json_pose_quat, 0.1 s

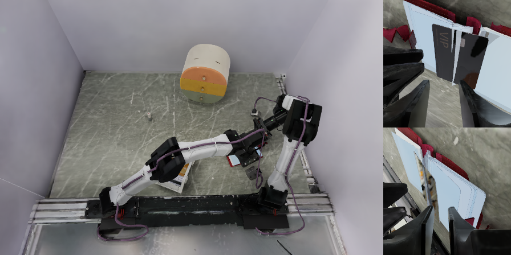R 282 -307 31, -24 75 -61, 18 -58 -79, 17. L 238 -260 55, 16 -49 -86, -27 81 -52, 29. Camera -175 35 938, 51 -5 -86, -3 -100 4
{"right": {"position": [0.282, -0.307, 0.031], "rotation": [0.436, -0.887, -0.136, 0.068], "gripper": 0.017}, "left": {"position": [0.238, -0.260, 0.055], "rotation": [0.041, -0.154, 0.951, -0.265], "gripper": 0.029}}

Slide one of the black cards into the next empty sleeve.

{"right": {"position": [0.277, -0.303, 0.038], "rotation": [0.436, -0.887, -0.135, 0.072], "gripper": 0.024}, "left": {"position": [0.237, -0.258, 0.028], "rotation": [0.035, -0.153, 0.960, -0.233], "gripper": 0.030}}
